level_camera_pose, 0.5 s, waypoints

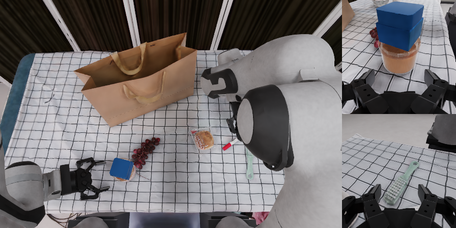R 308 788 232, 32 57 -76, -92 2 -38, 65. L -242 820 81, 83 50 24, 27 1 -96, 85. Camera 860, 0 93 37, 100 0 0
R577697308532557424408502462065 L439705270583550524527501404085

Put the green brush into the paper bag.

R580702306532556424408500461064
